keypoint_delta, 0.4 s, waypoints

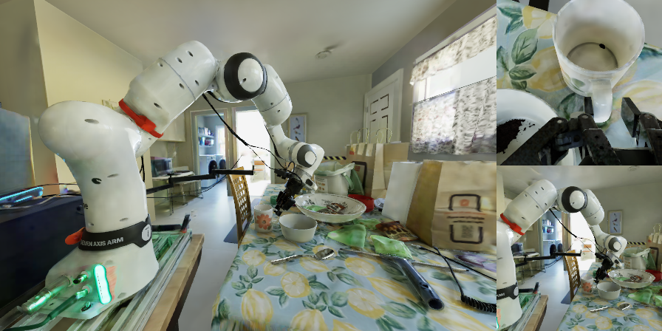R 123 277 707, -58 81 -7, -13 -1 99, 34. Camera 347, 0 9 100, 100 3 0

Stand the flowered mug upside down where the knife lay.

R496501495504505530513506462
